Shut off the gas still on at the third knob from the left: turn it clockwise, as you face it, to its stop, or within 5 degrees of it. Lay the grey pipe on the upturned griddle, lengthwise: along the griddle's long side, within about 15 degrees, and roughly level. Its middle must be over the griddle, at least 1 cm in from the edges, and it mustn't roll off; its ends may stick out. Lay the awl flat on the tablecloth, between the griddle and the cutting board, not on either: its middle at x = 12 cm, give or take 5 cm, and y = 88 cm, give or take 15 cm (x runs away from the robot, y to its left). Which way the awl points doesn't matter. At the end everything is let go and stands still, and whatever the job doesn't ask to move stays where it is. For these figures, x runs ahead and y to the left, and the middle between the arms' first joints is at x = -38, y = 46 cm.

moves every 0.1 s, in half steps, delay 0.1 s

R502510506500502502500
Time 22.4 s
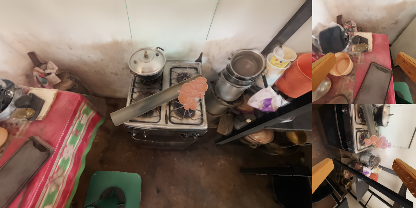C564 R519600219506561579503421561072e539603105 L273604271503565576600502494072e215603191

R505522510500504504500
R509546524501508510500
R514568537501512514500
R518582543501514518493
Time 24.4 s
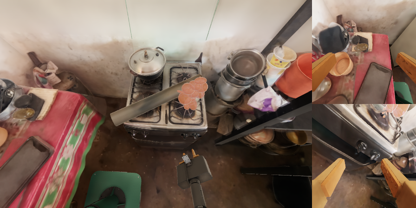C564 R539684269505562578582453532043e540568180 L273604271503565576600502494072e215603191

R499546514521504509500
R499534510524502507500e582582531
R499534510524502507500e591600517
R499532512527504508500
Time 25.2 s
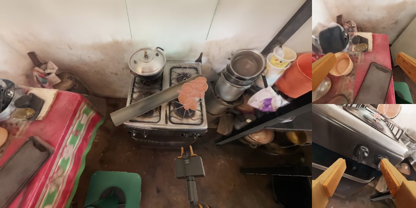C564 R541700276505526596589456508041e570612201 L273604271503565576600502494072e215603191

R499536510526502507500
R492538508524502507500
R491534513524500507500
R490530509516500505500
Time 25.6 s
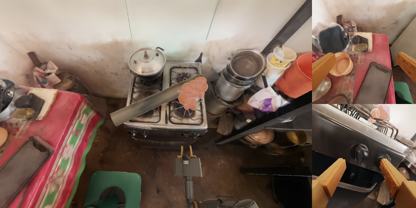C564 R542706278506506600591459496041e569631216 L273604271503565576600502494072e215603191

R492520504512500503500
R492506504506498502500
R492502504
R494496504
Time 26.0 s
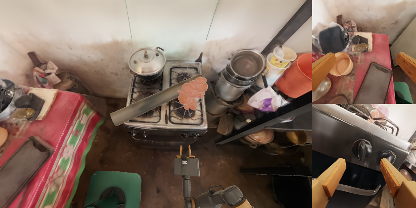C564 R541709279506501600592461494041e567639222 L273604271503565576600502494072e215603191

R494496504
R494496502
R494496502
R498498502
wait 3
R499502512
R499504522
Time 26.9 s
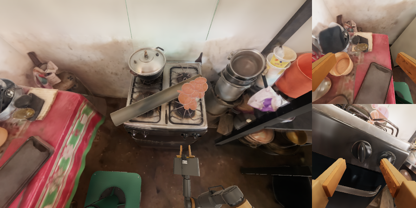C564 R541709280506500600592461494041e567639223 L273604271503565576600502494072e215603191

R500504536500500504500
R501506550
R500502542
R500500532
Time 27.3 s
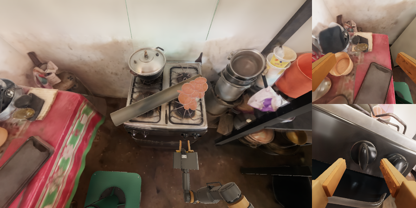C564 R541710288506501600592462495041e565638225 L273604271503565576600502494072e215603191

R499500526
R499498522
R501498512500500502467
R500500504500500502467
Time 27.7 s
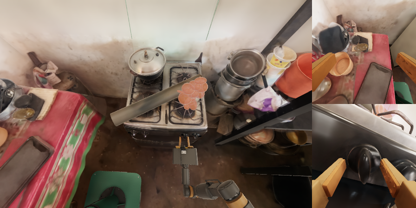C564 R541710293506501600592462495037e564638227 L273604271503565576600502494072e215603191

R500500500500500500476
R500500498500500500488
R500496502502500500493
R502498498502500500493
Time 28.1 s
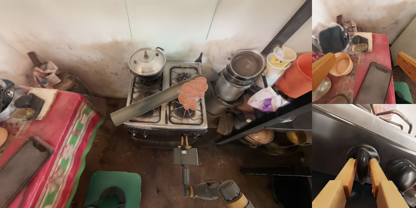C564 R541710293507500600593463494016e564638227 L273604271503565576600502494072e215603191

R500500500500500500493
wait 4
R500500500500500508490
R500500500501500516490
R500498500502500534490
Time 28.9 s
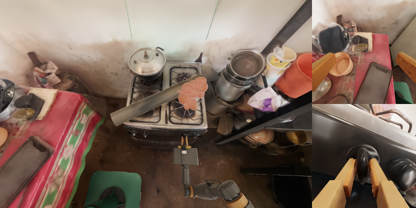C564 R541710293506500600594467494016e564638226 L273604271503565576600502494072e215603191

R500500500503500548490
R502500500503500552490
R500500500503500556490
R500498500503500556490
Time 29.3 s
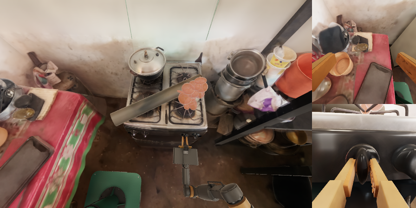C564 R542710293507500600600503493016e566638224 L273604271503565576600502494072e215603191

R500500500503500554490
R500500498503500552490
R500500500503500552490
R500500500502500538490
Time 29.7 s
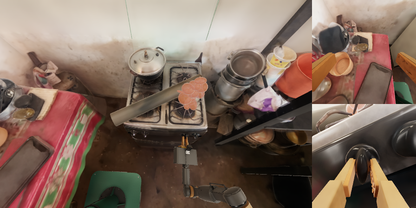C564 R542710292507500600588547494016e568639221 L273604271503565576600502494072e215603191

R498500500501500522490
R498500500501500514490
R500500500500500508490
R500500500500500506490
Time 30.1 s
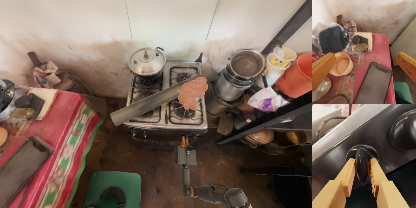C564 R542710292507500600584553494016e569639220 L273604271503565576600502494072e215603191

R498500500500500506490
R498498500500500506516
R498500500500500506516
R500500500500500498510
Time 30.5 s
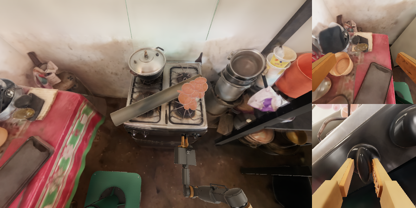C564 R542710292507500600581558494026e569639220 L273604271503565576600502494072e215603191

hold
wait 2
R499500488498500498500
R499498476496500496500
R496488460490498493500
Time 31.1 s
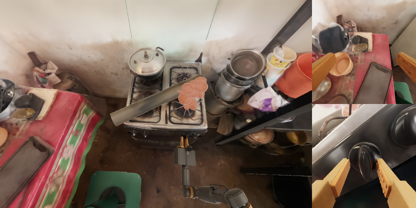C564 R541710291506501600582556494031e569638219 L273604271503565576600502494072e215603191

R491480448483498491500
R490464469479498487500
R486454493475494483500
R482444503475492483500
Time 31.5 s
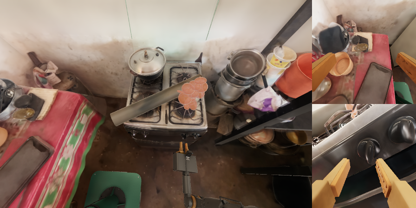C564 R538706283504517599588547488031e574628206 L273604271503565576600502494072e215603191

R482434509477492483500
R481434513477492483500
R477436515477494485500
R469448520475492485500
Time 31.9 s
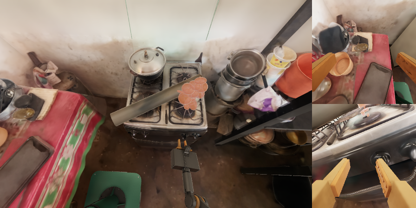C564 R534695285502537593594531486031e577616184 L273604271503565576600502494072e215603191

R461450526475490483500
R448458539477492481500
R433462552477490479500
R423472560477486477493
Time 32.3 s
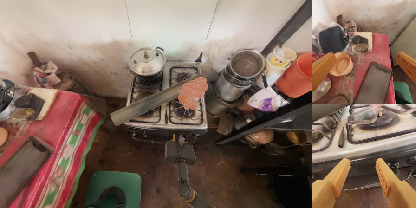C564 R525686292503555584598516486031e572605188 L273604271503565576600502494072e215603191

R427482562479488477493
R447496559485492483500
R467504554489494491500e434466564
R483514549492496494500
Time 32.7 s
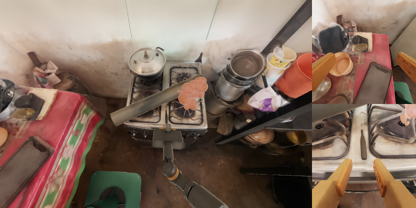C564 R512683305505565576600502492026e553587209 L273604271503565576600502494072e215603191

R495518550
R498518538498500500500
R499514526
R501506514
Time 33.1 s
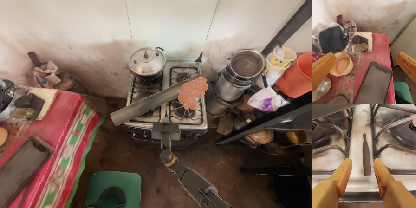C564 R511687314505567574600500493025e547587217 L273604271503565576600502494072e215603191

hold
hold
hold
R500502506
R499504514
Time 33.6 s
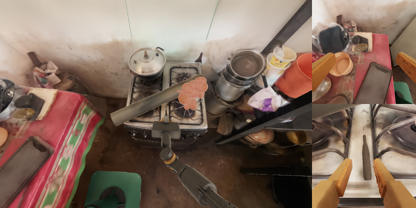C564 R511687315505568574600500493025e546587220 L273604271503565576600502494072e215603191

R500508528
R500510538
R500512540
R498512540
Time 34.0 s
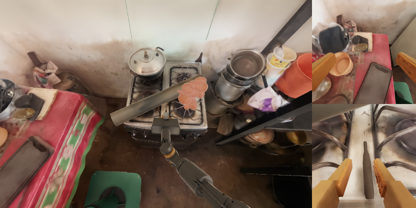C564 R511689322505567574600500493025e544589224 L273604271503565576600502494072e215603191

R498512532e479506525
R499512522e485504519
R501512516
R501514514
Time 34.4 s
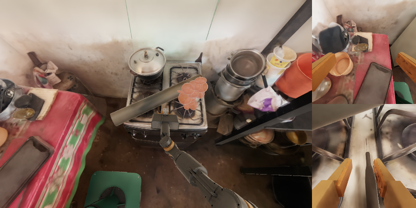C564 R511691328505567574600500493025e541591228 L273604271503565576600502494072e215603191

R501516512
R501516512
R500510498
R497504482
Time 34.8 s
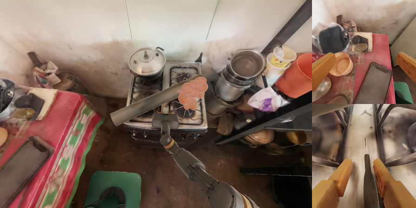C564 R511694330505568574600500493025e541593230 L273604271503565576600502494072e215603191

R497500478
R497500478
R499500476
R499500476
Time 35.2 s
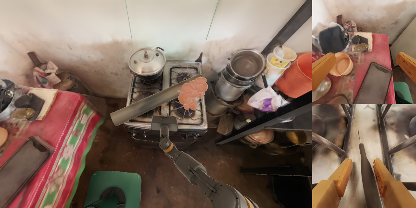C564 R510695325505568573600500494025e543593229 L273604271503565576600502494072e215603191

R499500482
R499500484
R499500490498500500475
R500500498498500500475
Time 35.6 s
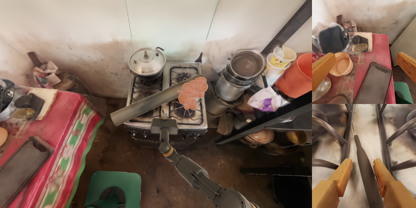C564 R510695322505568573600500493021e544593227 L273604271503565576600502494072e215603191

R500498502500500500484
R500498500500500500488
R500500500500500500488
R500500500500500500488
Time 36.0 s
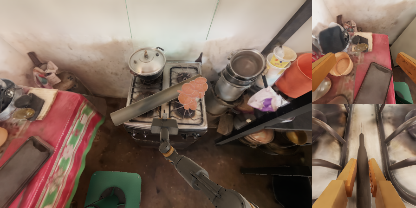C564 R510695322505568573600500493014e544592227 L273604271503565576600502494072e215603191

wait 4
R500490502
R500480502
R500478502
R500478502
R500486500
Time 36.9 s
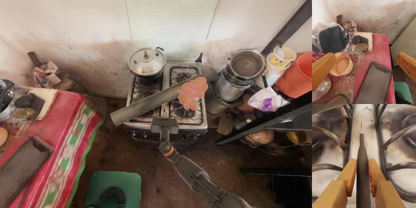C564 R510691322505568573600500493014e543589225 L273604271503565576600502494072e215603191

R500496500
hold
hold
R497492488
R495484478500498500490
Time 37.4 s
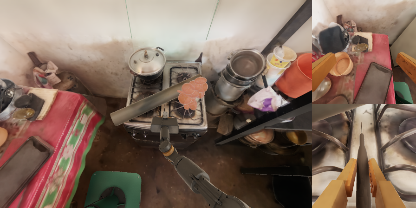C564 R510690321505568573600500493014e543588223 L273604271503565576600502494072e215603191

R489466455500494500490
R486452433500494500490
R479440421500494500490
R473436417500492500490
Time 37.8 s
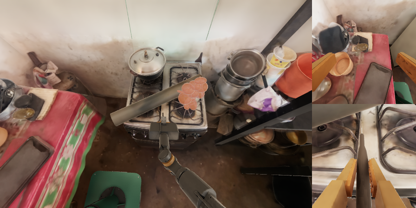C564 R507682310502569573600500497014e544581214 L273604271503565576600502494072e215603191

R452438429502486500490
R432440438502480500490
R413450455500474500490
R398456470502470500490
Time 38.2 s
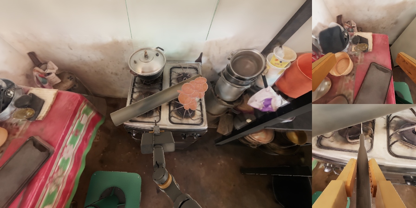C564 R495669295493569572600500509014e541572199 L273604271503565576600502494072e215603191

R393462478502470500490
R391466484500470500490e444466499
R389470488500470500490e440470507
R387472490502470498490
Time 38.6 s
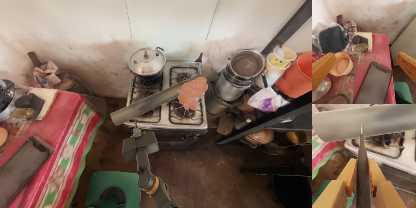C564 R468661290474568568594501535014e531565198 L273604271503565576600502494072e215603191

R387482490500472500490
R385490493500472500490
R384500497500472500490
R384506499500474500490
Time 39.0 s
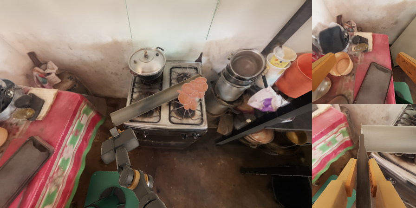C564 R446658289462568563586500552014e522563204 L273604271503565576600502494072e215603191

R386516503500482500490
R384522505500488500490
R384530507500490500490
R388534508500490500490
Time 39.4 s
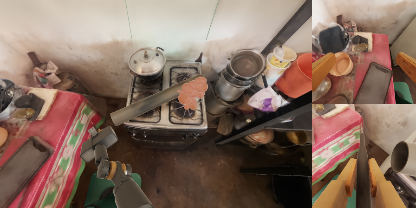C564 R421661290454568557578500563014e508566218 L273604271503565576600502494072e215603191

R390542508500490500490
R390546510500492500490e403532552
R393548512500492500490e400536544
R395546516500492498490
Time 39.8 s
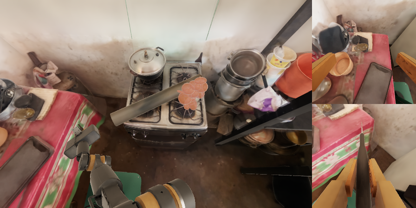C564 R398669293450567555574500567013e489572230 L273604271503565576600502494072e215603191

R393548514500492500490
R393548514500490500490e414554533
R391552512500490500490
R393546516502492500490
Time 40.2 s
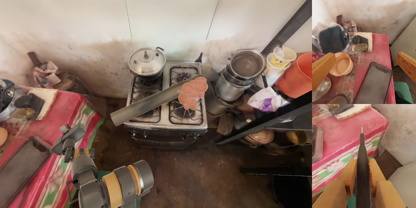C564 R375679297447567552570500572013e469583237 L273604271503565576600502494072e215603191

R393548512500492500490
R393544514502492500490
R399548512500492500490
R401548514502490500490
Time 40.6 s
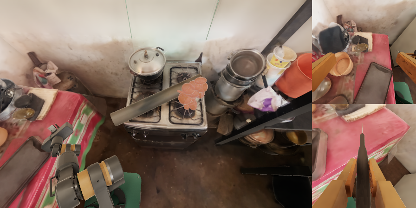C564 R352689301444567549566501575013e449596238 L273604271503565576600502494072e215603191

R423546512502494500490
R438544510
R445546511500496500490
R449544515
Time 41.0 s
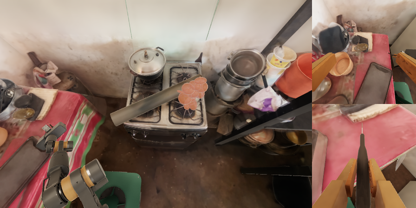C564 R336699303442567547562500578013e434611234 L273604271503565576600502494072e215603191

R454548509
R459548512
R472538508
R486530503
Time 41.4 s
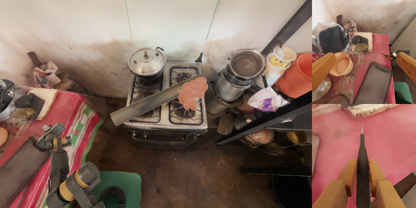C564 R327709306441567546562500579013e425627231 L273604271503565576600502494072e215603191

R494524500
R498520500e507518512
R500512498500498500515e507510510
R500504500500498500515
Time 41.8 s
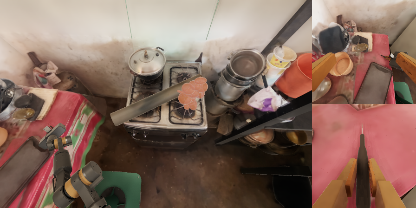C564 R325714306441567545561500579017e425633232 L273604271503565576600502494072e215603191

R500500500500500500510
hold
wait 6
R506488498
R512478495
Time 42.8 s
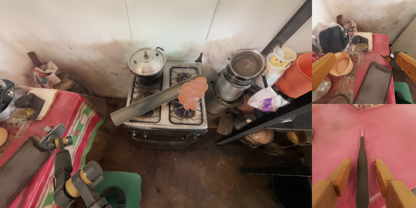C564 R326713306441567545561500579028e425631232 L273604271503565576600502494072e215603191

R525456489
R535434484
R545428487500500500540
R556430491500500498540
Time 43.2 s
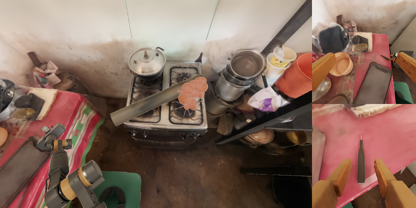C564 R333701303441567545561500579037e432614234 L273604271503565576600502494072e215603191

R574430496504498494535
R586430501508494492524
R594434503505494490512
R596438505505494490500
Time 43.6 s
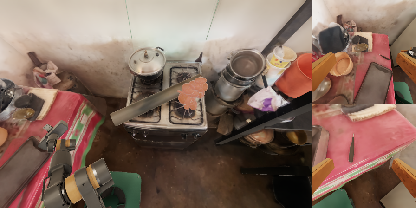C564 R351687303444569546558493581073e446595235 L273604271503565576600502494072e215603191

R597438508507496490500
R599440506507496490500
R598440504507494490500
R599440506507494490500
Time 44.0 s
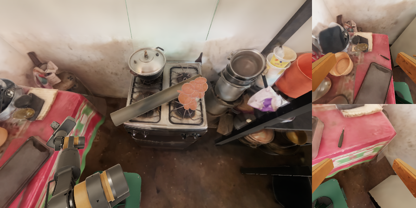C564 R369677303447571547554485583073e459582232 L273604271503565576600502494072e215603191

R597444508507494490500
R599448508507494490500
R603450510507494488500
R603452514507496490500
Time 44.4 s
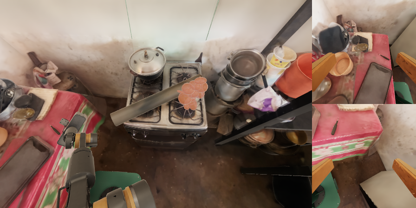C564 R390665304451573548547476585073e475571226 L273604271503565576600502494072e215603191

R605456516509494487500
R607462518507492488500
R607468520507486484500
R605472522509482479500
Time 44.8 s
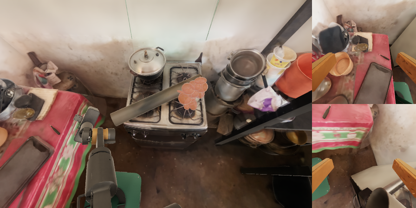C564 R412657307455575548538467587073e489565220 L273604271503565576600502494072e215603191

R608476526509480479500
R608480526507480480500e574504498
R608486530507480480500
R608488534509480481500
